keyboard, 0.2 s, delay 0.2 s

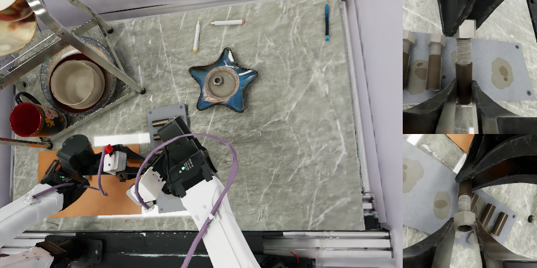R -188 598 -13, -71 68 -18, -57 -41 71, 26. L -239 641 -24, 96 28 1, 8 -23 -97, 21. Camera 707, -14 98 10, 99 14 0

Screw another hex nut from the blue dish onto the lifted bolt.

R> k4 e3 l1 x26 L> x21
